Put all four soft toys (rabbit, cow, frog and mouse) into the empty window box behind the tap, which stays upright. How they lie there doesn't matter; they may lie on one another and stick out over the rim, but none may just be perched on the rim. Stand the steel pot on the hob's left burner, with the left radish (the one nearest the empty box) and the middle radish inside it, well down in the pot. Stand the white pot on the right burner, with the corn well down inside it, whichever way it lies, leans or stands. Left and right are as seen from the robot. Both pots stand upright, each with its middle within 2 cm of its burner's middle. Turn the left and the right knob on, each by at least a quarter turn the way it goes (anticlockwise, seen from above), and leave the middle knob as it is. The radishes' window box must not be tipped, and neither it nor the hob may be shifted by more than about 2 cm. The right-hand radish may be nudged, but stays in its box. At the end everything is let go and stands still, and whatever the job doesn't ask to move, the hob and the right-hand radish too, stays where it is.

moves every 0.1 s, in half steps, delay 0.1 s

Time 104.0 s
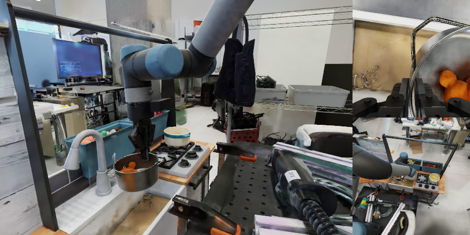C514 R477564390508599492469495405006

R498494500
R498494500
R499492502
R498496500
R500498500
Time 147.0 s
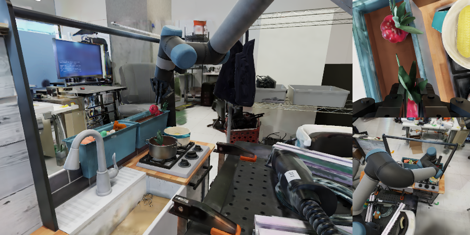C514 R480537476479591535572539442008

R505490497
R505490497
R505490497
R505490497
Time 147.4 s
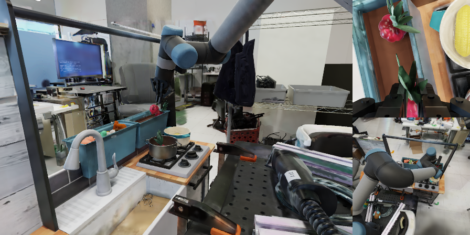C514 R481536475479591535572539442008

R504490499
R504490499
R506490499
R505490497
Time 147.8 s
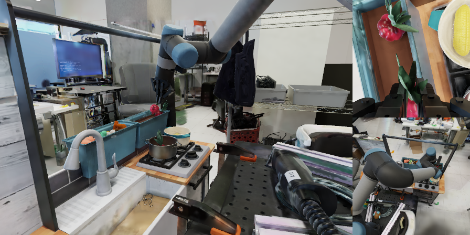C514 R481536474479591535572539442008

R505490497
R504490499
R502492501
R502492501
